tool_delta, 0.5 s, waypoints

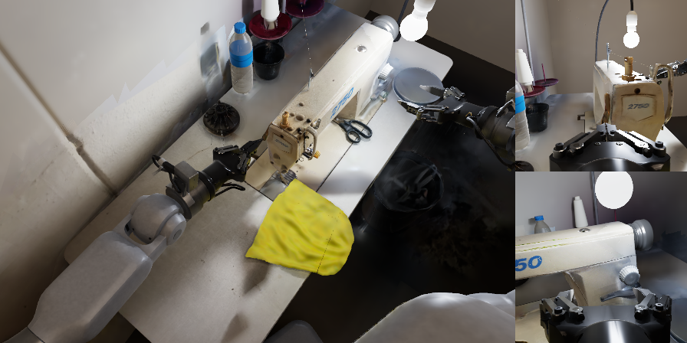R 377 679 611, -61 34 72, 78 8 62, 87. L 7 685 477, 66 18 73, 74 0 -67, 0. Camera 852, 0 87 50, 100 0 0

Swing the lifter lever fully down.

R500500500501500500501 L502507451500500500547
